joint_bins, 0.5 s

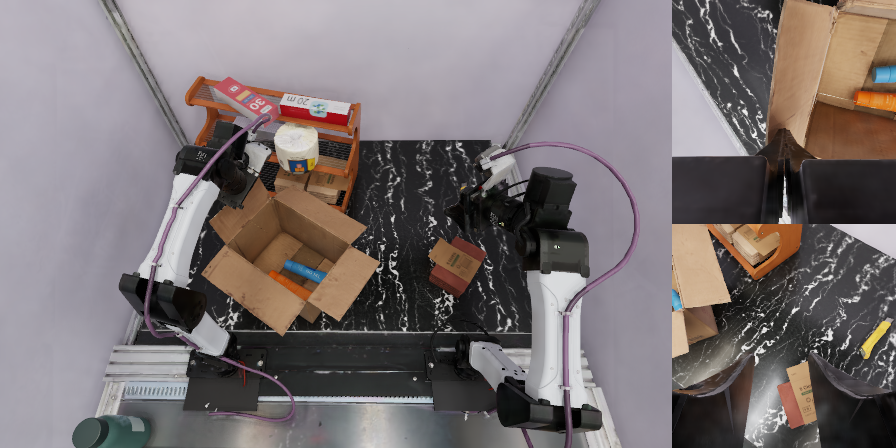R joints -6 59 82 -54 -36 -20, 263 -236 353, 74 52 -42, 58 -82 0, 44. L joints -14 93 107 -79 -9 18, 329 268 268, 45 6 -89, -42 -87 -27, 0. Camera -159 2 975, 51 3 -86, 1 -100 -2

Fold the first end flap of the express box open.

128 128 128 128 128 128 125 179 156 130 128 195 185 0
